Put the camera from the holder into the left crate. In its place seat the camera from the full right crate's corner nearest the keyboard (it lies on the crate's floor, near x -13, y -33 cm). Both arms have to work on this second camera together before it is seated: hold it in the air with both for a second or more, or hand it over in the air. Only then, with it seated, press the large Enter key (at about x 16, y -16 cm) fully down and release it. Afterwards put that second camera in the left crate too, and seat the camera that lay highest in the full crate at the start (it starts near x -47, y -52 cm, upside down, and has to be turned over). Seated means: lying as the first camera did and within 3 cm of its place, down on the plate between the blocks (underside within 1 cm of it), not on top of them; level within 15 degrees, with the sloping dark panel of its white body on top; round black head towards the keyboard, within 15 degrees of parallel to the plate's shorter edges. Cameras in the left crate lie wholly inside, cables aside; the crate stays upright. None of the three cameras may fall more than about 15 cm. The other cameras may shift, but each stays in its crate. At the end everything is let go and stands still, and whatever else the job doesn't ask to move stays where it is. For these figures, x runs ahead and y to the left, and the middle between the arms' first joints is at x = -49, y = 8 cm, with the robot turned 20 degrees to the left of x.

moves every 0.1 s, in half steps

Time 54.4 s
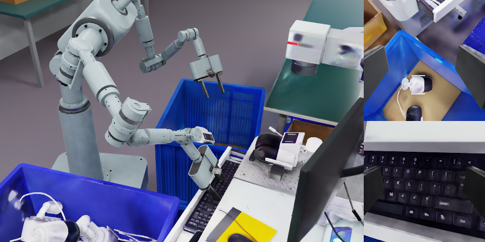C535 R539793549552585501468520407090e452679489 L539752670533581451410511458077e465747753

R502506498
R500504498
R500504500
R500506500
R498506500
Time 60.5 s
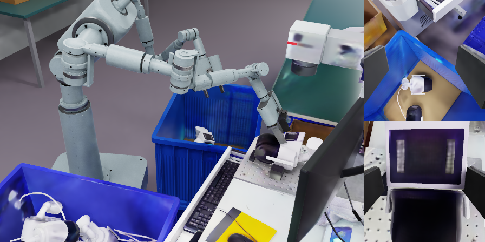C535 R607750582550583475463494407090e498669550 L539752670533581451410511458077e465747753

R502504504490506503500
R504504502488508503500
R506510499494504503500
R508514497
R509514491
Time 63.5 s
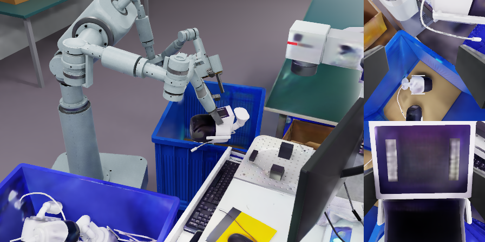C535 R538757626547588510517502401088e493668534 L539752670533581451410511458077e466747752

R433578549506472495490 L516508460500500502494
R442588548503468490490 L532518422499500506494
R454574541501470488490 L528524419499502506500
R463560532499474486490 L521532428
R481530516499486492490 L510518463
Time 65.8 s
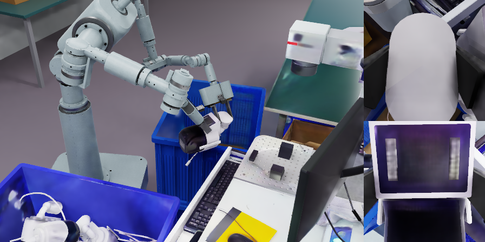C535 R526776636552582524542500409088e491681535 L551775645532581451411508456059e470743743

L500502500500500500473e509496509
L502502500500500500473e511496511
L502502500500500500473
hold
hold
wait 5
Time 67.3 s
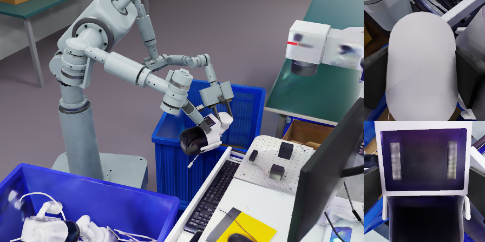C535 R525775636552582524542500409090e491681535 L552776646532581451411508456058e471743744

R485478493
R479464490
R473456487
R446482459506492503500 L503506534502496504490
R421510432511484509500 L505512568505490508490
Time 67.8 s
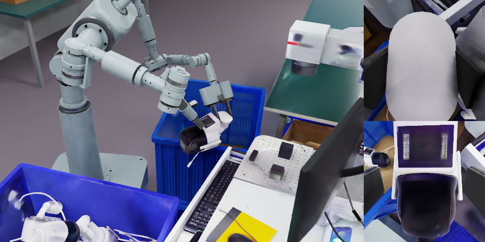C535 R514768631549582531547505412090e487675526 L552776650531582453411507454058e471743747

R415528416509484511500 L506514596505486512490
R419538416509486511500 L505518612505484514490
R423548415505490512500e435480416 L506520616507484513490
R427556417503492510500e441482432 L504522618507484513490
R428556421501492510490 L502526618507482513490
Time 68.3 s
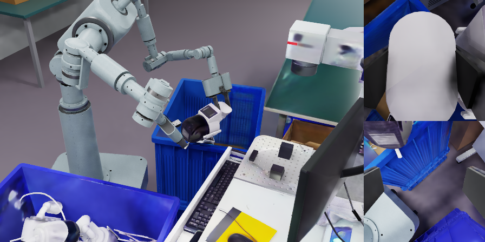C535 R494779610536584541557515420087e470671501 L553782680526589462419499441058e468746759

R425554417501492510490 L500530621509482513490e475510535
R422550419501494508481 L497540615509482511490e471512527
R419548418497496508483 L497548609509480511490
R416544422497496508492 L492568597513478511490
R414540422497496506500 L488584586515478507490
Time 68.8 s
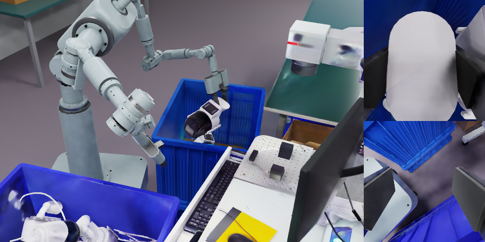C535 R474791592528586543561519423064e455669489 L553793708523594475431498427058e462748768

R412536422495496507500 L480600566515478505490
R408534425493498509500 L477610553515478505490
R406532427493498509500 L472612541515480505490
R405530429493498507500 L471614533514482503490
R403528431491498507500 L469616527512482501490
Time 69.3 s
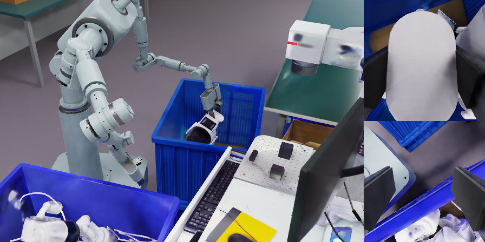C535 R450800572521590539564518425063e437667480 L547822722524597493448507415058e451752768

R399528434489498509500 L466616525512482501490
R399528438487498507500 L464616524512484501490
R398528442487498507500 L464614522512486501490
R392528446487498509500 L462612522512486501490
R392526446485498510500 L460612522512486499490
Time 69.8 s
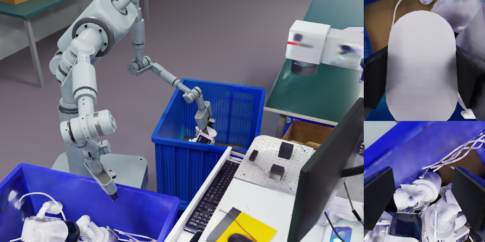C535 R420809555513595527565513425063e422668476 L538857729525596509465518408058e445754761

R387522451485498508500 L458610520508488499490
R387518453485498508500 L454608523508488501490
R383508455487498507500 L454600523508490501490
R383502459486498505500 L456592522504492500490
R379494458486500505500 L462576522502494500490
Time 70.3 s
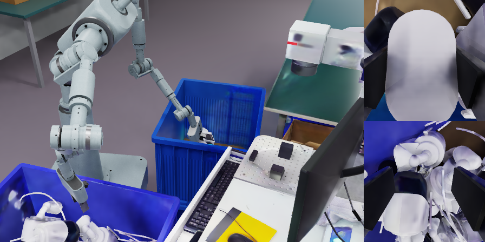C535 R391812542508599514566505425063e414673475 L526884734524596517476523406058e447753754

R382488462488500505500 L464564520502496502490
R386482461488500503500 L471546515
R384476461490500503500 L479532512502498502490
R386470461492500501500 L487522507
R388466461494502501500 L489516507
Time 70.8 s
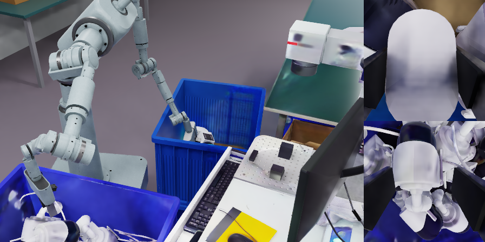C535 R362807530508600503566497425063e407679476 L519894738523596518479523405058e453751751

R398468468496502500500 L489516507500500502490
R415470472 L489516507
R452482487 L494508503e509498507
R486496497 Le501502512
hold
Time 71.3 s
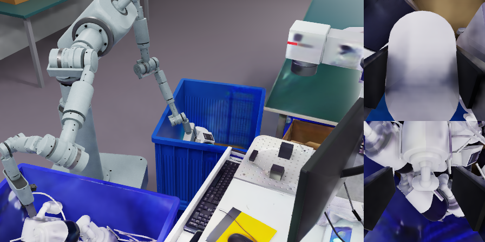C535 R347802525507600502566497425063e404683477 L519896737523596518480522405058e456750751

hold
hold
hold
R495528492 L498500502500502500518
R490558485 L500498500498502500518
R490568485 L498500500500500500509
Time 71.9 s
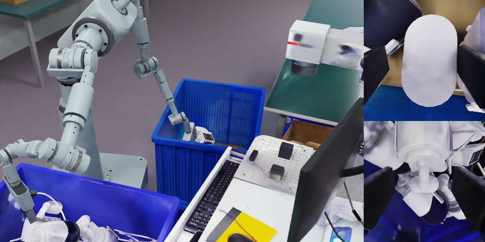C535 R347808523508600501565496424063e404688478 L518896739523596518479523405076e455751752

R490568485 L500498500
R490568485 L500496500
R490568485 L500494498
R490568485500498498500 L494478497
R488568485 L491464493
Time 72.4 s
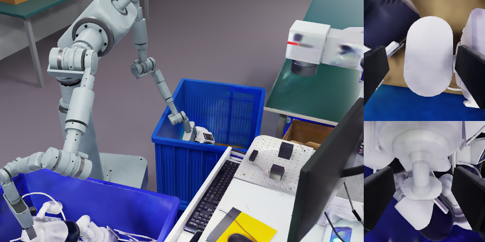C535 R344829518508600501566495425063e402701484 L519893737523596518479523405076e451752754

R491538493 L491480495
R498508500 L494498501e495502515
Le503500510
hold
hold
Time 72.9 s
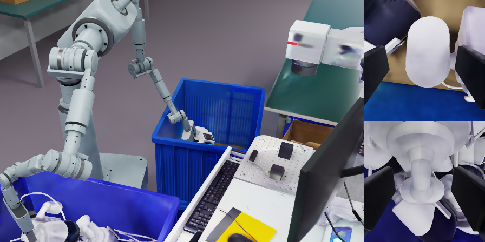C535 R343832518509600501566495425063e401704485 L517891737523596518479523405076e448753757

hold
R496524498 L495472494500498500500
R492548497502500500500 L491446489
R494552499 L487426489
R494550497 L489410493
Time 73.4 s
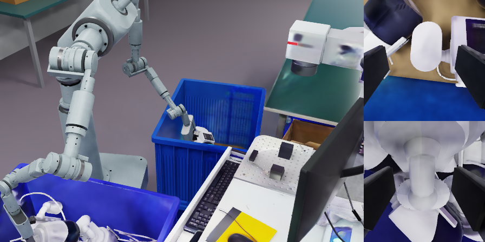C535 R342841517509600502566496425063e400709489 L516878735523596518480523405076e437755762

R498540500502500500492 L491404493
R502530502500500500492 L491402495
R502516500500500500460 L491402493
R500502502500500500460 L491402493
R500498500500500500461 L495446494
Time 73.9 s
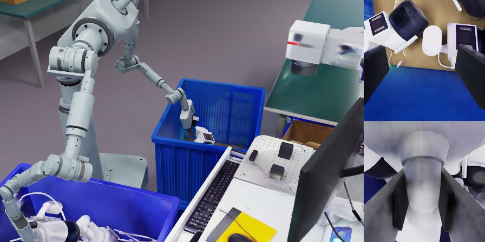C535 R342846517509600503566496425026e399713491 L515853734523596518481523405076e427756769

R500500500500500500475 L498490496
R500500500500500500476
R500500500500500500476
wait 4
R500478500
R500458498
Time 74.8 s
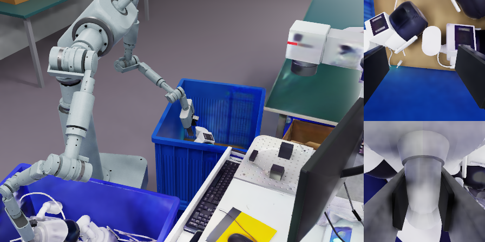C535 R342843517508600503565497424026e400711490 L514852734523596518480523405076e426756769

R500436498
R500418498
R502398498
R504384498
R534394503503500492490
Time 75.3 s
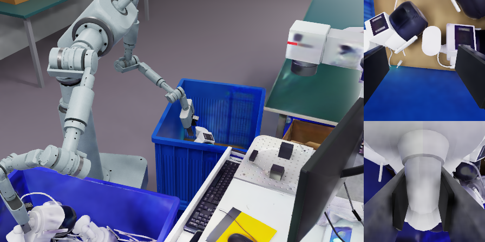C535 R342821518508600503566497425026e403697482 L514852734523596518480523405076e426756769

R567406507504502483490
R592430513506504479490
R608454517506504475490
R616460519505504473490
R615460523507504473490
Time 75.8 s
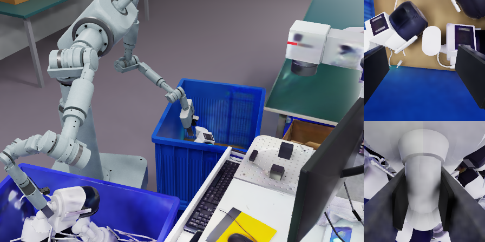C535 R371802523532594509562487423026e406678476 L514852734523596518480523405076e426756769

R617462523509504471490
R615462525509502471490
R615464529507502473490
R616466531507502473490
R616468535509500473490
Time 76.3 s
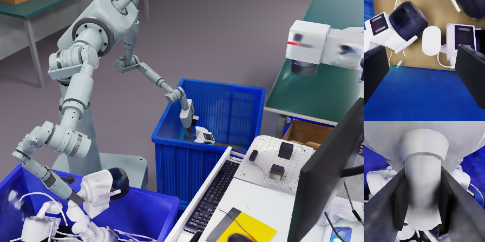C535 R402792531555582516556478420026e407670474 L514852734523596518480523405076e426756769

R614472539511500473490
R617476543510500475490e516506500
R613482549510498477490
R616484555512496477490
R612488557512494479490
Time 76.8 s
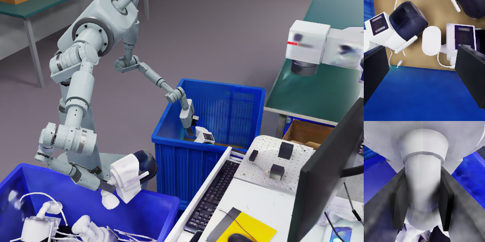C535 R432786543571566525552474419026e411672475 L514852734523596518480523405076e426756770

R612492559510494481490 L515478484494524497495
R611494561508494483490 L527458469487550493495
R609498566509496485490e550544515 L527450467487558491500
R605504570509496487490e560550518 L527448465489558489500
R604506576507494491490 L525446465488558485500
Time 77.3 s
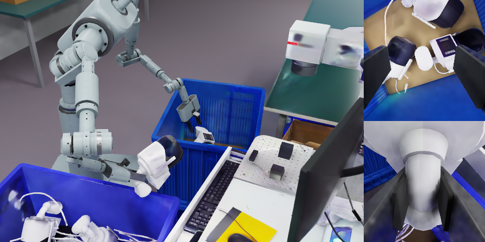C535 R458787559577555532553473419026e420681478 L519842726532595497444516419072e428753785

R602508576505494493490 L523442466490558481500
R600506578506496497490 L519442466492558477500
R597506583506498499490 L519442464491558475500
R595498587506498501490e582532540 L515442464493554473500
R591496589507498505490e591524545 L512442463495552468500
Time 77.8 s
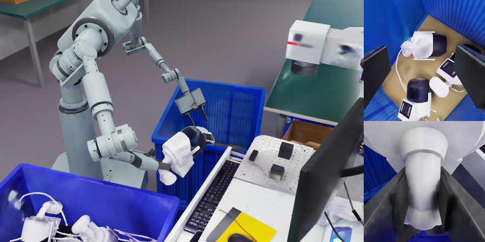C535 R484789580576553537555476420026e437691486 L525825714543584467413528458072e436744807

R587488590505498508490 L508442461495552466500
R581484586503500510490 L508440463494550462500
R573476583503502510490 L506442463496546460500e506474536
R564472578503504512490 L502442460498544458500
R555468573501506514490 L498440458497542454500
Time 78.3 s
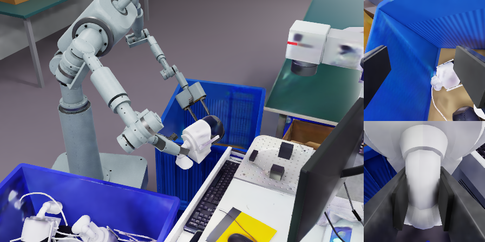C535 R504786602570561537556485418026e459693499 L528808702549563440420560497072e440735819

R551464569499506514490 L496442460499540452500
R543462564500506516490e583460562 L494444458501538452500
R542460560498506518490e579452565 L494440456501536450500
R542458558496506519490 L492438457501532448500
R540458554496510519490 L490440457501528446500
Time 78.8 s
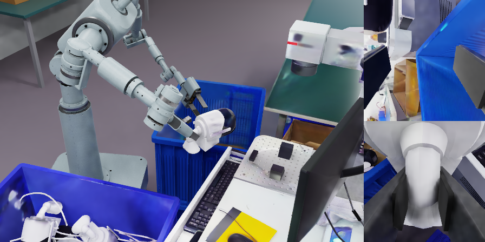C535 R515776619559575529551493414025e480682517 L525789688549536420468592522071e435737817

R539456552496510520490 L487438455500524444500
R538452555494510523490 L485438455502522443500
R539448552493512527490e552432573 L483438455504518443500
R538444557495512529490e544436574 L483436455502516441500
R540436556493514531490 L479434454502512441500
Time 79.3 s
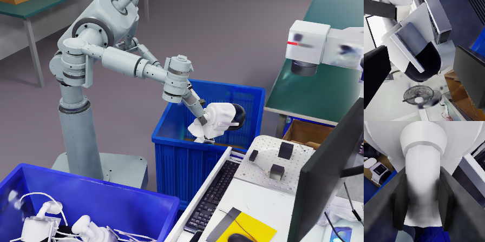C535 R523765631542589519543499410025e492668533 L521772677545513412522594525071e423745806

R540432558494516537490 L480436456504508439500
R538426561496516541490 L478434456502508440500
R536424557496516541490 L478434456502506441500
R527436550499514534490 L482444462503504447500
R522448542503510528490 L485452467502502456500
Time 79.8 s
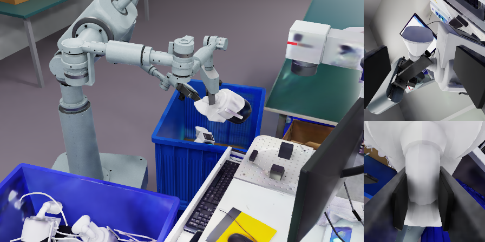C535 R533746645507599510527508404025e499661554 L514753664539489409574562525071e413751789

R510472523501504514490 L492476485500500478500
R503492508 L500494498
hold
hold
hold
L509498467498498500500
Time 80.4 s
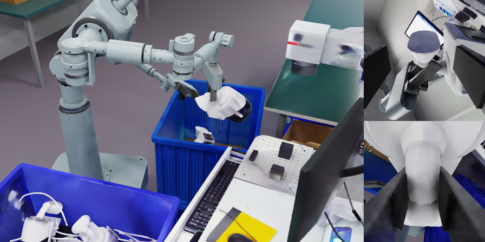C535 R534744647503599510525509404025e500660558 L514752662539487409578558525071e412752784

L518496436
L520492438
L519490452
L520490454
L520490456
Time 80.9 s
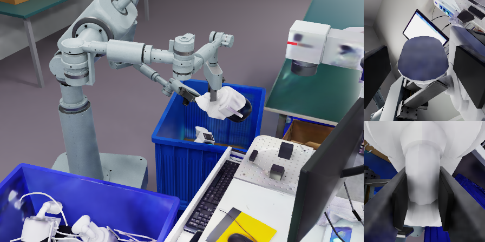C535 R534744647503599510525509404025e500660558 L519750648540486409577558525071e419755774

L520490456
L520492454
L511494473498500500460
L503496492498500500460
L502498498500500500473
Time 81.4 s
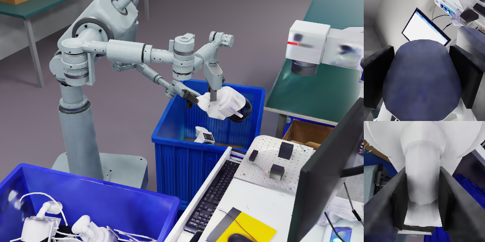C535 R534744647503599510525509404025e500660558 L522749641540486410577558525058e423756768

L502498498500500500473
L502498498500500500473
hold
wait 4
R500500500500500500540
R500500500500500500540
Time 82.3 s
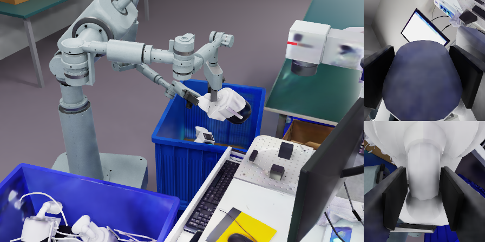C535 R534743647504599510525509404046e500660558 L523750640540487409576560525058e424756768

R500500498500500500529
R500500500500500500508
R500496500
R500494498
R500470496
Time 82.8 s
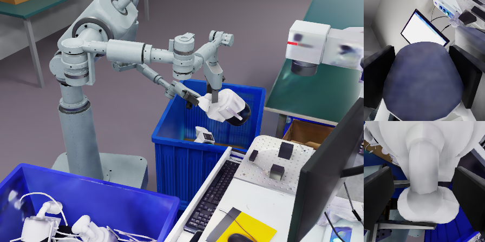C535 R534741647504599511526509404065e500659558 L523750640540487409576560525057e423756768

R497448494
R499420492 L508500497494492517490
R499402490 L516498496489484535490
R504426480504504496500 L518498494483478552490
R509456469507506491500 L519498492480476560490
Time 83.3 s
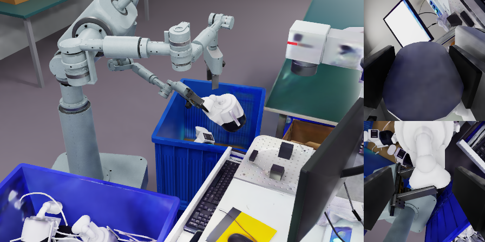C535 R533722644506599512525511404065e498649553 L527750640556494417550582528057e419756764

R499474468507504489500 L519496492478478562490
R491480471505504489500 L520494494476480563490
R482490478505504489500 L520494494474484565490
R474498484505502489500 L520494494475488567490
R469502489505500491523 L518492498474492565490
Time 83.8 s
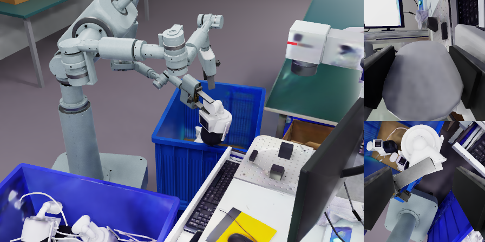C535 R529719638516597518523514404073e495647540 L533751639566517427486598511057e427756763

R469506491505500491523 L518490498472496565490
R465508491503500492508 L518492502473500567490
R463510492503498490500 L517488504470502565490
R463510494505498489500 L515490509470504561490
R459512492505500491500 L515492511472506561490
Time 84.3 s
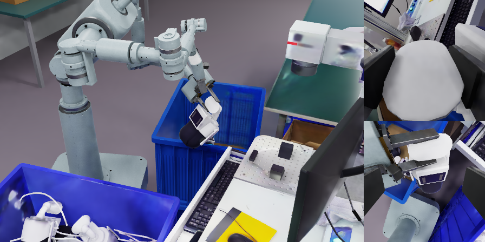C535 R519721637524594522525516404089e492647533 L536750640547534419431571489057e448753770

R461514494503500492500 L514494515472506557490
R461518496503498490500 L510490517471504555490e557472547
R466522501503498492500 L510494519473502555490e547474546
R468526503501500494500 L508492517471502553490
R479528506501500494500e503494510 L506494520471502551490
